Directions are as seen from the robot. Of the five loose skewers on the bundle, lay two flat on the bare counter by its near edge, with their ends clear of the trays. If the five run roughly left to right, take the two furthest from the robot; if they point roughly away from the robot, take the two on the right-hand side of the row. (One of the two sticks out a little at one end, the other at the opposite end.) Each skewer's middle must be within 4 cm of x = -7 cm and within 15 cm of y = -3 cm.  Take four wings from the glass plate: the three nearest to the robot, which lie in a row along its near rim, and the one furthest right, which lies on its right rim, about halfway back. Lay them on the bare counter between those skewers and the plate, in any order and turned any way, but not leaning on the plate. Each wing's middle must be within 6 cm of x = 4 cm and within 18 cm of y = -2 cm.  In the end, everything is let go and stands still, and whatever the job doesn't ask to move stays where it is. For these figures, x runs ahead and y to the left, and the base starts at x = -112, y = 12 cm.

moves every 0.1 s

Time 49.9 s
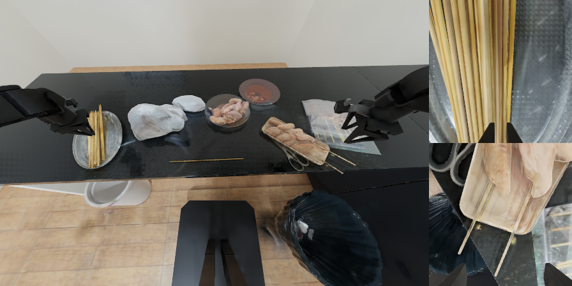C560 R607584305501600501534499594055e644528240 L370607322499600501590501545008e370516257

L502506499
L502504500
L502501501
hold
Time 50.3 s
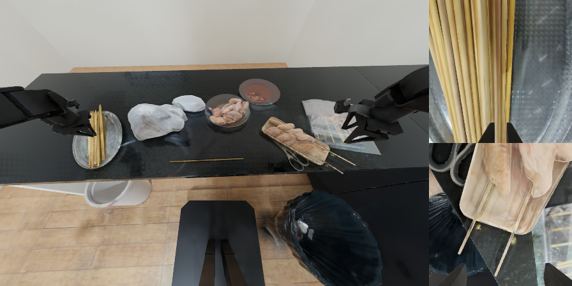C560 R607584305501600501534499594055e644528240 L370609321499600500589501545008e370517258

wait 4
L499503499
L498506499499500499500
L498508498
L498504499
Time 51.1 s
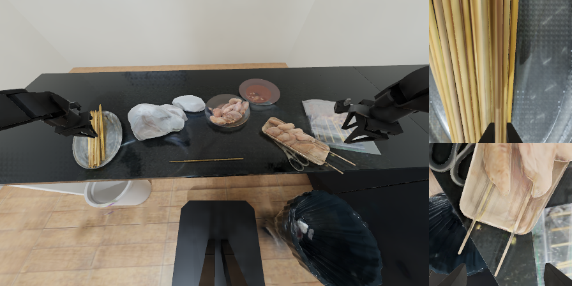C560 R607584305501600501534499594055e644528240 L370611321500600499589500545008e371518259

L499504499
L499505499
L499506499
L500505499
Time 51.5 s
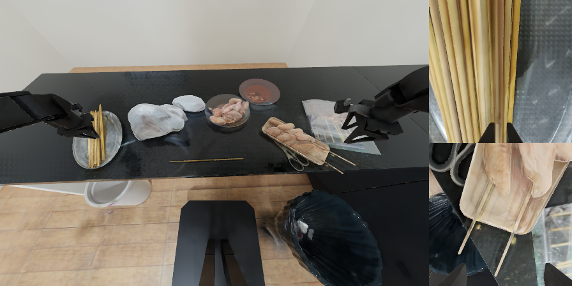C560 R607584305501600501534499594055e644528240 L370613321500600499589500545008e371519259

L499502499
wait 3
L499501499
L498502498
L498504498
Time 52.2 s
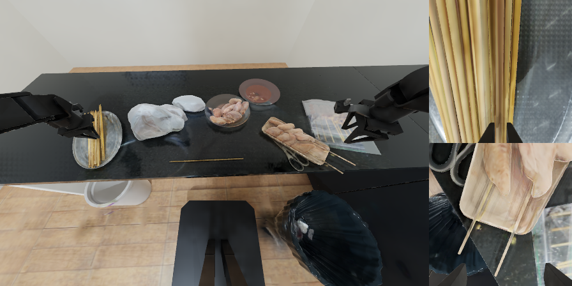C560 R607584305501600501534499594055e644528240 L370613321500600500589500545008e371519259

L499506499
L500506499
L501505500
L501503500
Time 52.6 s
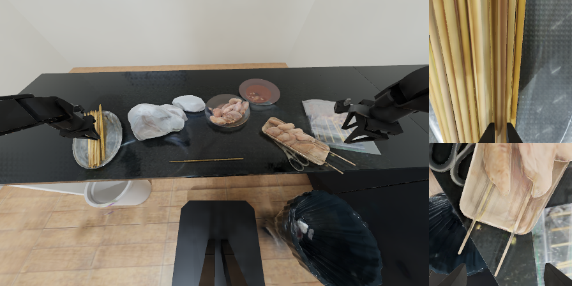C560 R607584305501600501534499594055e644528240 L369615321500600500589500545008e371520260

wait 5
L501502499
hold
L501501499500500500492
L501501499500500500492
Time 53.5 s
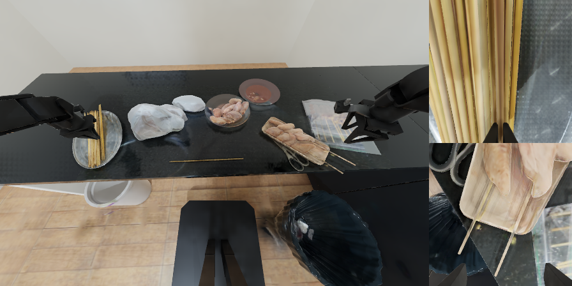C560 R607584305501600501534499594055e644528240 L369615322500600500589500545003e371520260

L501502498
L501501498
L501502498
L501501498
L501501498
L501502498
L501502498
L501501498
L501501498
L501501498
L501502498
L502497500
L503492501
L503475502
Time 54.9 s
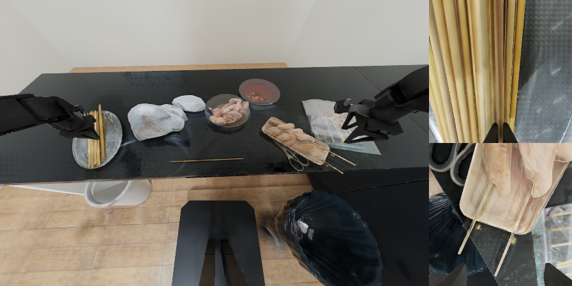C560 R607584305501600501534499594055e644528240 L369615321500600500589500546003e371520260

L502458503
L501442506504503500498
L496437500503503501498
L507445496503510500498
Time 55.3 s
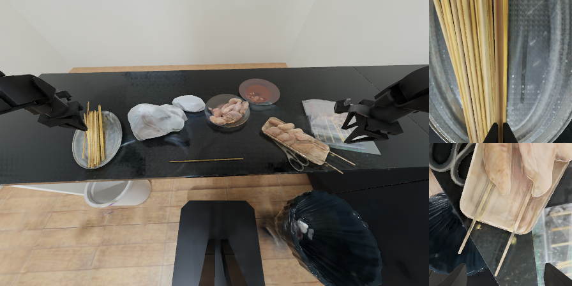C560 R607584305501600501534499594055e644528240 L371596322500600497591502541003e370513255

L522454496504517499498
L532471492503518499498
L534482491503516500498
L528489490502513500498
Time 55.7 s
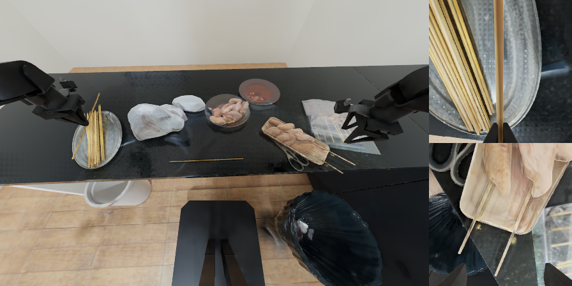C560 R607584305501600501534499594055e644528240 L383589320500600498598500519003e368511251

L528490490502513499498
L529491489503514500498
L526492490502512500497
L528492489502513500498e500491497
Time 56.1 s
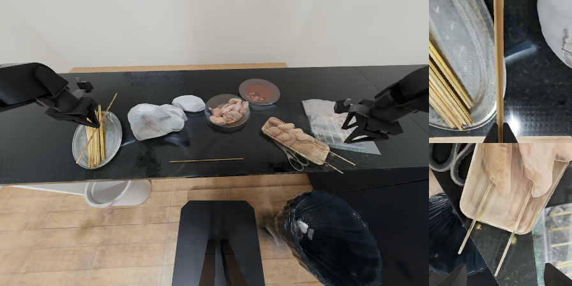C560 R607584305501600501534499594055e644528240 L395588317501600498600499502003e368510250

L530493490502515501498e501491500
L530492490501514500498
L533494492502515500498
L537494492502517500498
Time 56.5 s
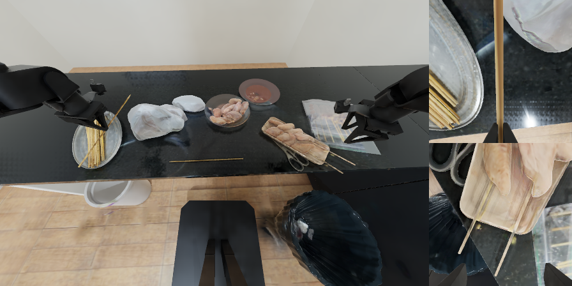C560 R607584305501600501534499594055e644528240 L405587313500600499599500485003e369509252

L535495492501515500498
L534495492501515500497
L536496490501516500498
L533496491501515500498
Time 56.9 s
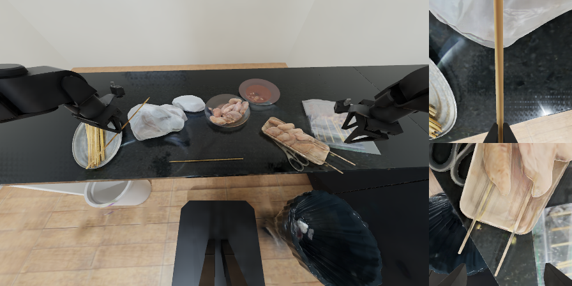C560 R607584305501600501534499594055e645528240 L418587310501600499594499466003e371508257

L534496490501515500498e508492517
L535496490501516500498e509492519
L532493491501515500498
L533493492502515500498
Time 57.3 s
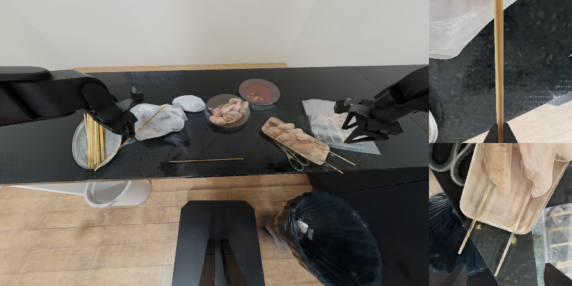C560 R607584305501600501534499594055e645528240 L430588307500600497586498450003e374507264

L535493491502516500498
L533494491502515500498
L533495491502516500498
L533496490501516500498
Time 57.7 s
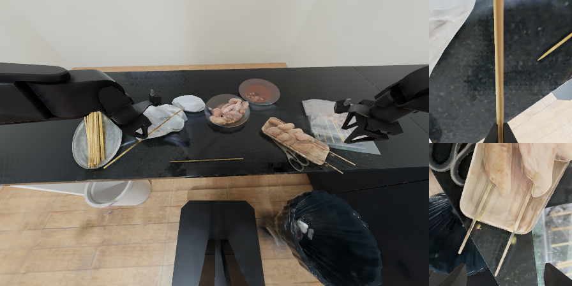C560 R607584305501600501534499594055e645528240 L442587305500600498575499434003e379507273

L531496490501514500498
L531497488501515500498
L533498487501516499498
L531498488500515499498
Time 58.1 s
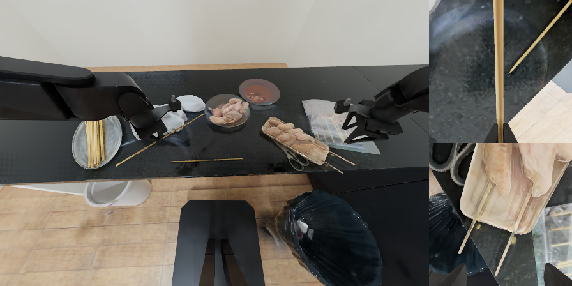C560 R607584305501600501534499594055e645528240 L455587301500600498561499421003e387507283

L531497489501515500498
L532496489501515500498
L531497488501515499498
L531497489501515499498e528494523
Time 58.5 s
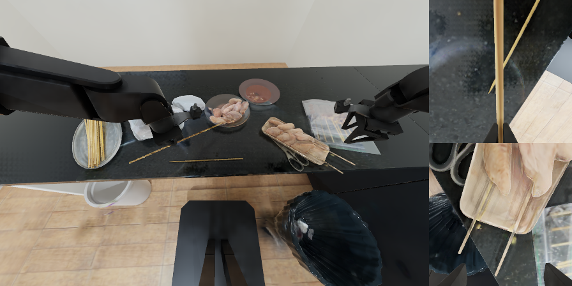C560 R607584305501600501534499594055e645528240 L467587298500600499546499411003e397507293

L532498489501515500498e532493524
L529498490501515500498
L524506492501515500498
L520517493501515500498
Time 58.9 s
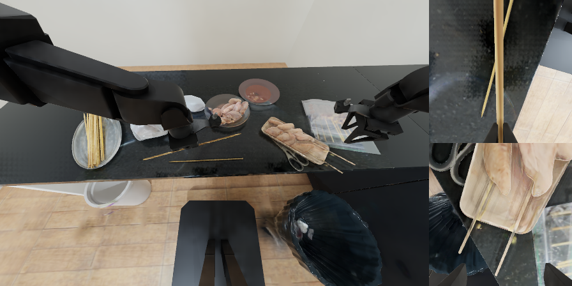C560 R607584305501600501534499594055e645528240 L479589295500600499526499403003e408508301

L517519493500512501498
L507525497500511501498
L501530504502513500498
L496530501500510502498
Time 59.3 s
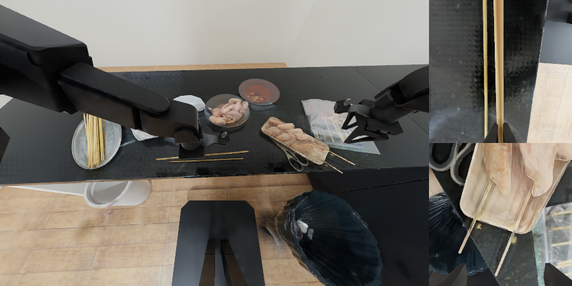C560 R607584305501600501534499594055e645528240 L483600292501600499506499400003e415514306

L497529502500505502498e498531500
L498528504e493535497
L499528501499497499498
L495519507
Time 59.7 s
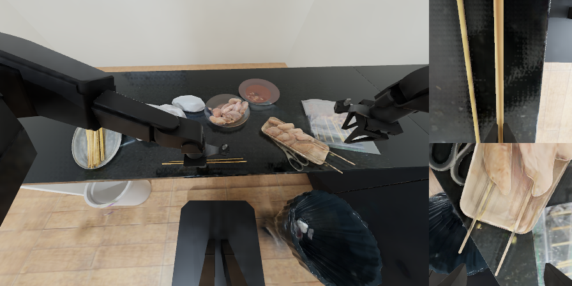C560 R607584305501600501534499594055e645528240 L484611292500600498502498400003e416526306

L495509507
L494510503e490516493
L495510503e489518492
L496510503
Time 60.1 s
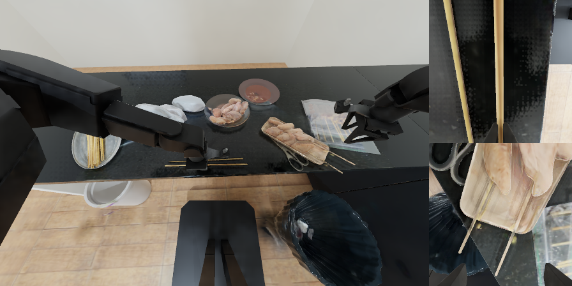C560 R607584305501600501534499594055e645528240 L485616290500600497501497400003e416532305

L492506509502497500498
L492505509503498500498
L492506506
L492506505e490510493
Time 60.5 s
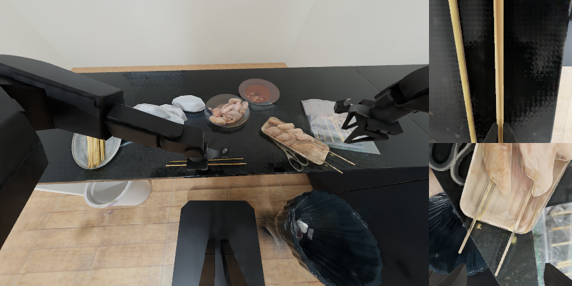C560 R607584305501600501534499594055e645528240 L485618292501600499501499400003e416534305

L492507505e490511493
L493504505500496500516
L492499508502497501516
L492498509502497501512
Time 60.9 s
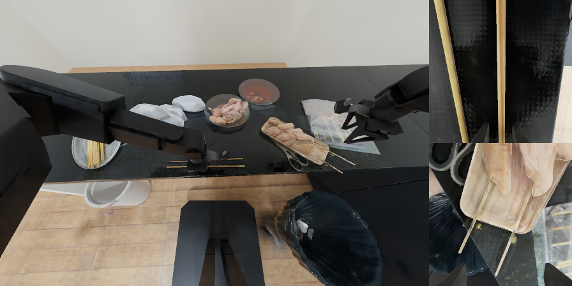C560 R607584305501600501534499594055e645528240 L485620291501600498501498400016e415537304

L492498507
L492498507
L492498507
L494498506
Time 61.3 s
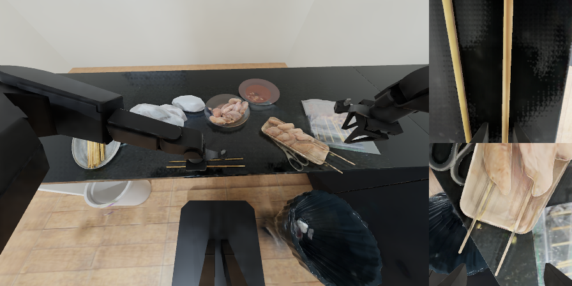C560 R607584305501600501534499594055e645528240 L483620291501600498502498400017e414537303

L497498505
L498498504
L499499502
L499499502
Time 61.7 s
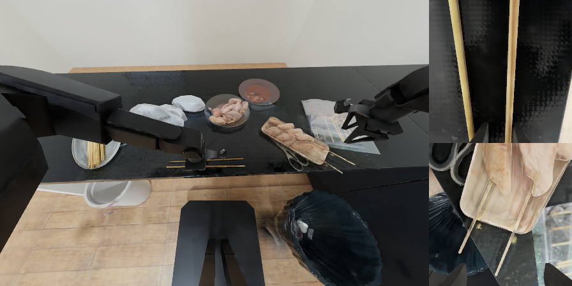C560 R607584305501600501534499594055e644528240 L483620292500600498503498400017e413537303

hold
R486501506 L500484501
R472503511 L500469501
R470503511500497502500 L503469501
